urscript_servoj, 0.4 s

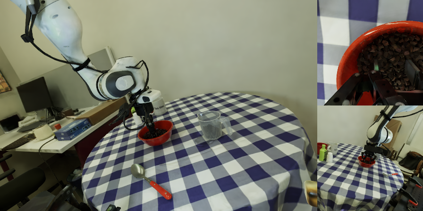R joints 14 36 -13 -125 16 160 37, 544 0 29, 0 -1 -100, 74 67 0, 45. Camera 88 -415 343, 77 57 -29, 50 -82 -30
servoj([0.2522, 0.6216, -0.2182, -2.1823, 0.2830, 2.7846, 0.6482])
rq_move(125)

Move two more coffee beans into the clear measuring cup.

servoj([0.2522, 0.6227, -0.2181, -2.1799, 0.2832, 2.7784, 0.6482])
rq_move(243)
